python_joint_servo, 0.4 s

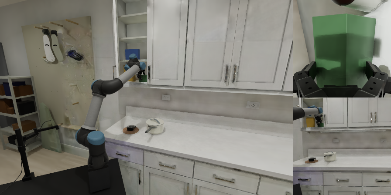R joints -145 -65 39 -104 -89 89, 550 560 603, 51 39 -77, -61 -46 -64, 75. Camera 34 -975 724, 34 91 -22, 94 -34 0
arm.servo_j([-2.527, -1.126, 0.677, -1.822, -1.551, 1.552])
arm.gripper.move(0.075)

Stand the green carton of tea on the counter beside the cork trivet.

arm.servo_j([-2.519, -1.164, 0.697, -1.800, -1.558, 1.555])
arm.gripper.move(0.042)
